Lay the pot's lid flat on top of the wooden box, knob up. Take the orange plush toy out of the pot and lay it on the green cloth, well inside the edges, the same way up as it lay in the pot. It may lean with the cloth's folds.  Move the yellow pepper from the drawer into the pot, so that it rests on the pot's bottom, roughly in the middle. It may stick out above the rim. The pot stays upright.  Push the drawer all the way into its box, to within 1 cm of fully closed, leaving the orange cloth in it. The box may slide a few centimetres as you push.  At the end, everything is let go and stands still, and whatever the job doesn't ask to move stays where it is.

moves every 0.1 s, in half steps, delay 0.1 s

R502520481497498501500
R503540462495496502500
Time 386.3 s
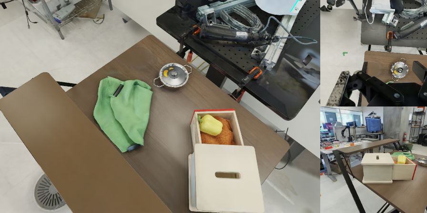C564 R510570394511598518576504435089e604465433

R505574428491490505500
R508600401487488505500
R510622380487486505500
R512632372484486506500
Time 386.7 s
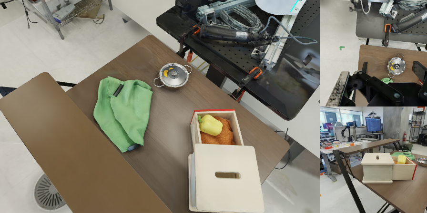C564 R511579384508599514579503439089e601465430

R509638369484486506500
R507638368484486506500
R506644376484486506500
R504650384484484506500
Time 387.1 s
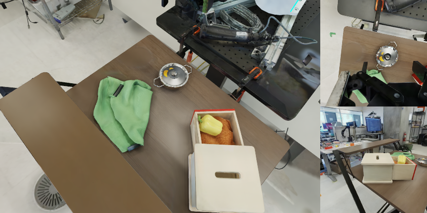C564 R513599365503600507584501446089e591467419

R501650418488488503500
R496648448492490503500
R491602474495494502500
R487556484
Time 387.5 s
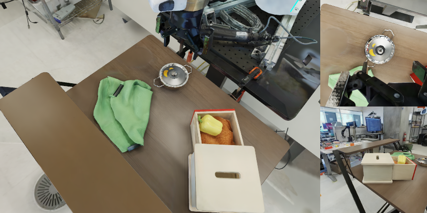C564 R515621353501600501587500450089e579473406

R487518486
R487496486
R490490487
R493492491
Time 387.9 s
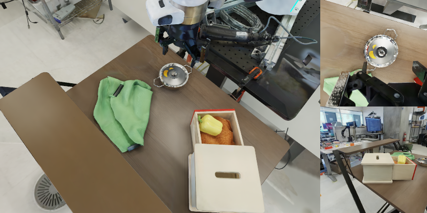C564 R514627353500600501587500451089e575476402

R496494494
R497496497
hold
hold
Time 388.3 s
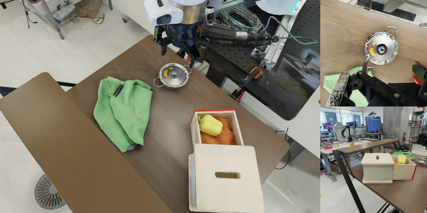C564 R513626351500600500587500451089e575476402

hold
hold
R497516503500500500460
R491534507500500500460
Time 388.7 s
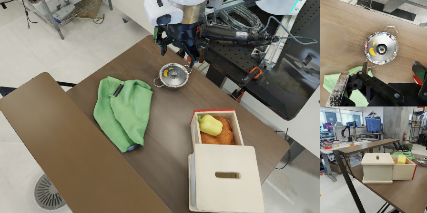C564 R513626351500600500587500451087e574476401

R487550510500500500460
R482564512501500498468
R485574509503500499478
R488572503501500498488
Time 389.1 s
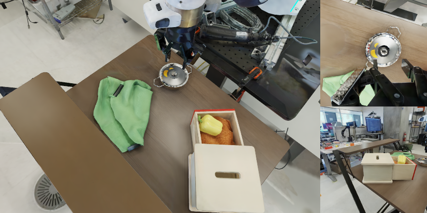C564 R513630353500600500587500452049e572478400

R490564498
R491556496
R490546498
R490540498
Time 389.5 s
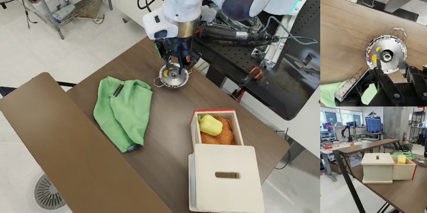C564 R512638353500600500588500452042e567482396

R492532499
R494528499
R494528498
R494524498
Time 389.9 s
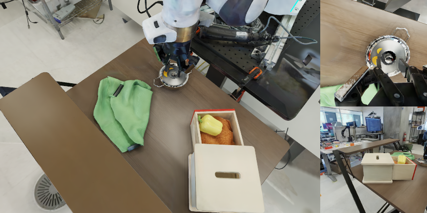C564 R512641353500600500588500452042e565484394

R499520502
R504516506
R503514508
R503512508
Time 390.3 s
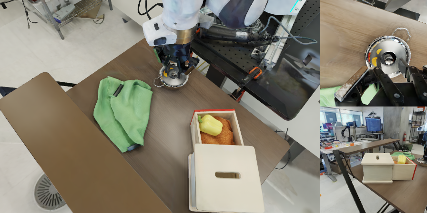C564 R512643353500600500588500452042e564485394

R503510508
R504510506
R504510506
R504510506
R502508505
R501504503
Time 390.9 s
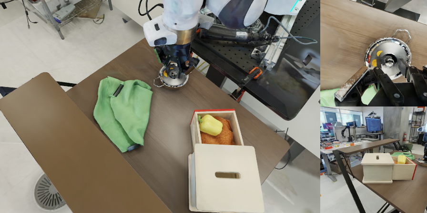C564 R512644354500600500587499452042e564485394

hold
hold
hold
hold
R498498499502500501460
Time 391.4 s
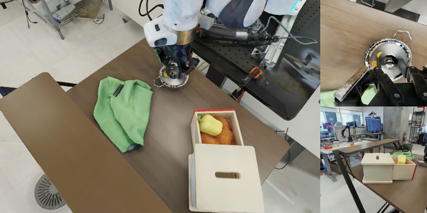C564 R512645354501600500587499452042e563486394

R498498499502500501460
R498498499502500501462
R498498499502500501473
R498498499502500501482
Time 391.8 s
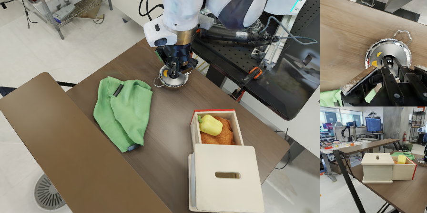C564 R512645354501600500587499452018e563486393

R498498499502500501483
R498498499502500501483
hold
hold
hold
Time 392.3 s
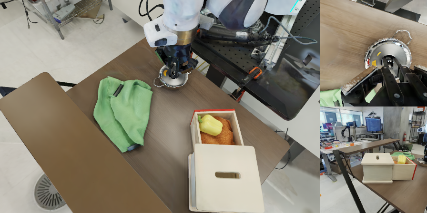C564 R512644354500600500588500452017e563486393

hold
R504472502
R507446503
R519408480500496500490
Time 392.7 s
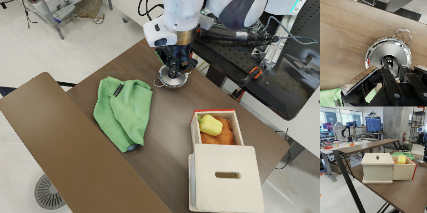C564 R512644353500600500588500452017e565485394

R534378456498492499490
R550374415499484497490
R561384385501478498490
R564410358501472498490
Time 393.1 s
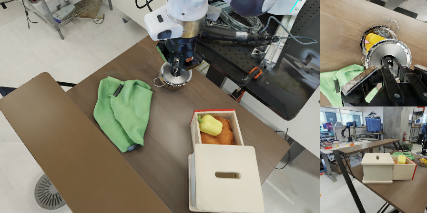C564 R514629345499600500590501456017e572479397

R561436343501470498490
R556462335501470498490
R551480332502470496490
R546492328503470497490
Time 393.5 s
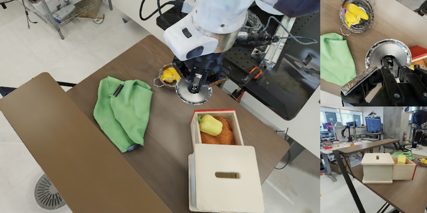C564 R524617321499600499596501471017e579477395

R541502324503468497490
R541506319503468497490
R541506315502468496490
R538510320502478496490
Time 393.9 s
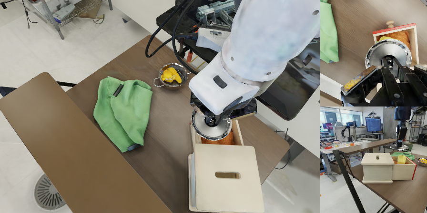C564 R532613297499600499599501487017e579483385

R536512326502484496490
R526532363502492496490
R517550394
R505562437
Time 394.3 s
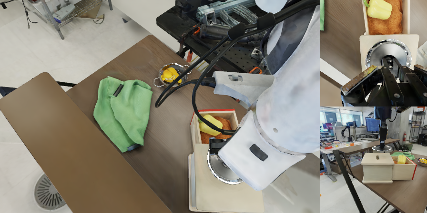C564 R539613274499600499600501495017e578492374

R498564464
R495554481
R497540486
R500526491
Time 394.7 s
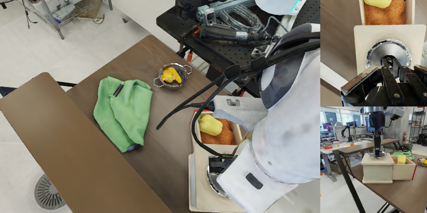C564 R539621270499600501600501496017e576499368

R502516496
R502512496
R502510496
R502510496
R502510496
R502510496
R502510496
R502510496
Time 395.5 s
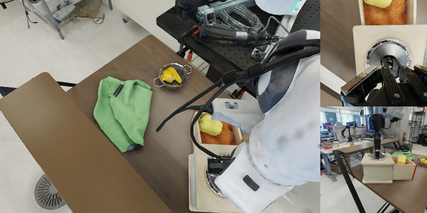C564 R539623270499600501600501496017e576500368

R502508496
R501506498
hold
hold
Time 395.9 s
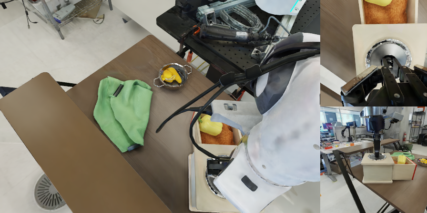C564 R539624269500600500600500495017e576500367

hold
hold
hold
hold
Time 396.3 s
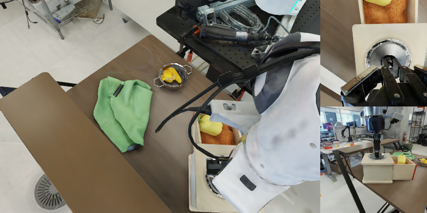C564 R539624269500600500600500495017e575500368

R502500501500500500528
R502500501500500500528
R502500501500500500527
R502500501500500500518
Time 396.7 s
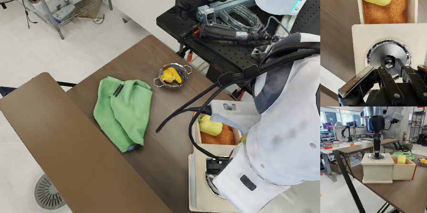C564 R539624269500600500600500495032e575500368

R500498500500500500507
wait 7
R500474511
R499450522
R487440566500490500500
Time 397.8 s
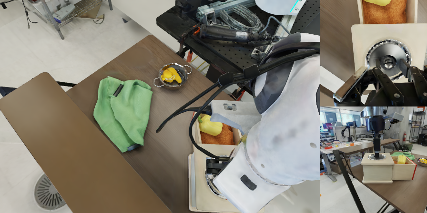C564 R539623269500600500600500495045e575499368

R475440613503480499500
R463456661503462499511
R456474688503448499511
R455492699501438498508
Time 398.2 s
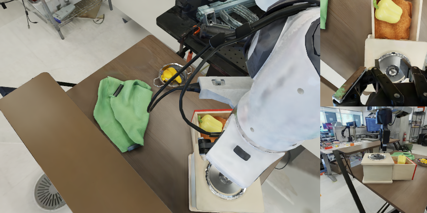C564 R534617281500600500600500506052e575492376

R458502702501434498500
R461510697500432500500
R463516691500432500500
R463518687499432502500
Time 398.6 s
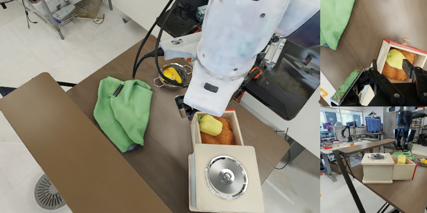C564 R524619309501600501593499537056e572483389

R462520684499432502500
R459522681499432502500
R458524678499432502500
R466542644497448501500
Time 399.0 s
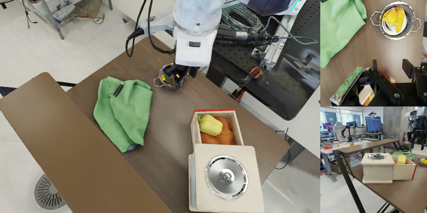C564 R516624336501600501576499565056e571478400

R475558613497464501500
R491546566499478502500
R499530528499486502500
R500514504499492502500
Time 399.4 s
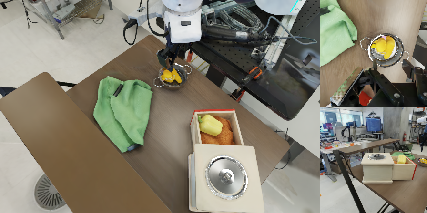C564 R512631354501600500564499577056e567478405

R498504499499494502500
hold
hold
hold
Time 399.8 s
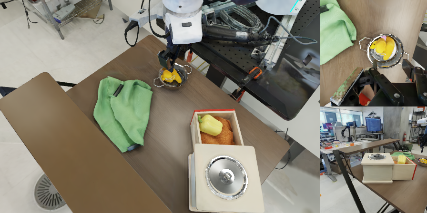C564 R512632354501600500562500579056e566479405

hold
hold
hold
R492528499500490500500
R485554495500480500500
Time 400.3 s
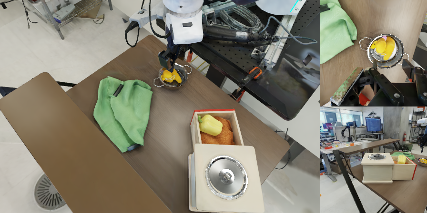C564 R512632354500600500560500580056e566479404

R485552495500482500500
R485558495501488498500
R483558495
R483554495
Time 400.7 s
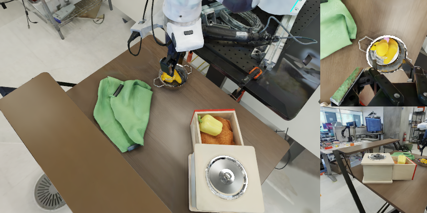C564 R512639354500600500554500584056e562483402

R485550494
R485546494
R486540492
R488528493
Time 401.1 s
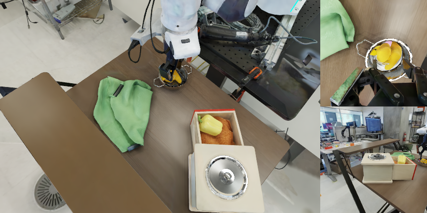C564 R512646354501600500553500585056e557487400

R489524491
R489522491
R488522493
R494516498
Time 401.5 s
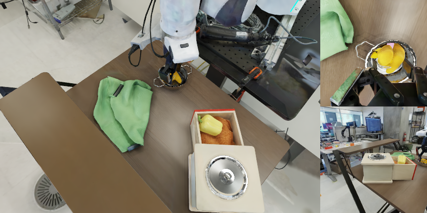C564 R512649354501600499552500585056e555489399

R499512502
R498508499
R498504499
hold
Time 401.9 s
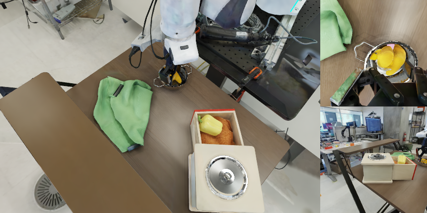C564 R512651354501600499552500586056e554490398

hold
hold
hold
hold
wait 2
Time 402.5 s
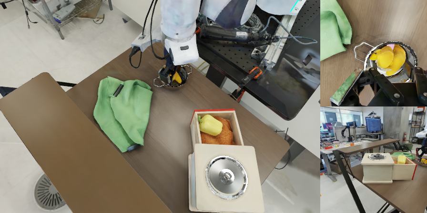C564 R512651354501600500552500585056e555490398

hold
hold
hold
hold
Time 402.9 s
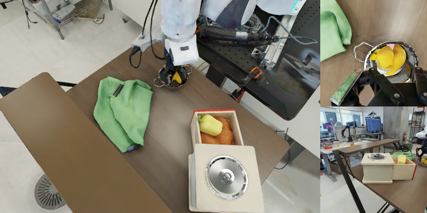C564 R512651354500600500553500585056e555490397

hold
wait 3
R500500500500500500460
R500500500500500500460
R500500500500500500460
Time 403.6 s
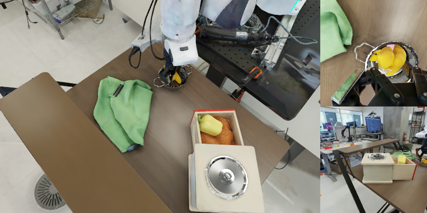C564 R512651354500600500553500585047e555491397

R500500500500500500460
R500500500500500500460
R500500500500500500460
hold
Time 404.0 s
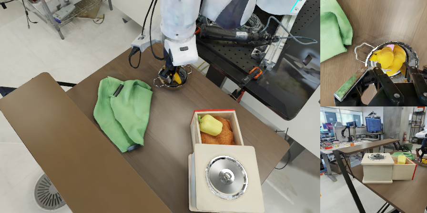C564 R512651354500600500553500585042e555490397

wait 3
R504472502
R505444504
R484406487
R465374474
R426390444501498498490
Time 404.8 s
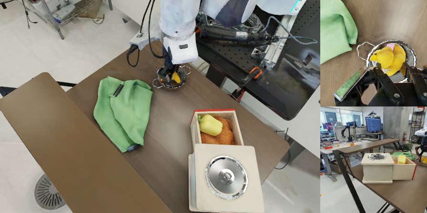C564 R509646352499600500553501585042e556489398

R395420420501494498490
R375460402500490496490
R365492389499488493490
R363520384500488491490
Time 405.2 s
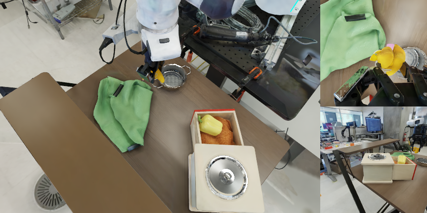C564 R494632341496600501551502586042e557487399

R365538383498490488490
R399560406498492490490
R431576429498494490490
R465574454500496491490
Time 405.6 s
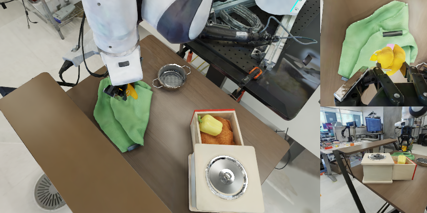C564 R475635328497600501549501587042e548500393

R486564472499496493490
R495544482501496494490
R497526488500494496490
R501510494499494497490
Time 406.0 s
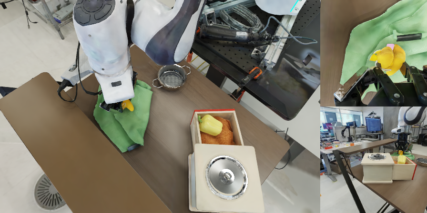C564 R473646324499600500549500587042e543510390

R504502500499494497490
R506500501
R506500501
R506500501
R506500501
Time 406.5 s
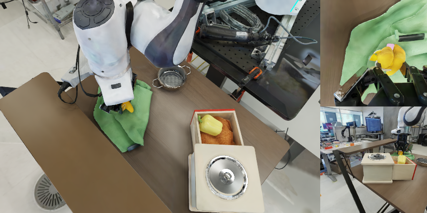C564 R473647324499600500548500588042e542512390

R506500501
R506500501
R506500501
R506500501
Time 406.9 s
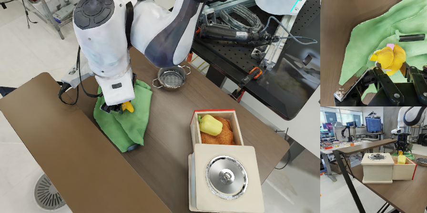C564 R473647324499600500546500589042e542512390

R506500502
R506500502
R504500502
R503500503
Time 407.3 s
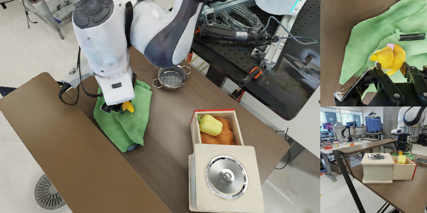C564 R473647324500600500546500589042e542512390

R503500503
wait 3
R501498503500500500524
R501498503500500500524
R501498503500500500524
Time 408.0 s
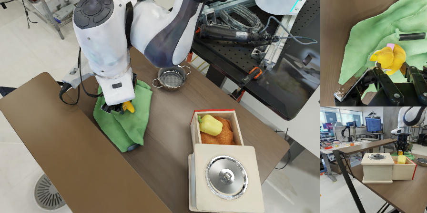C564 R473647324500600500546500589046e542512390

R498496499500500500516
R497492497500500500506
R495492496
R495492496
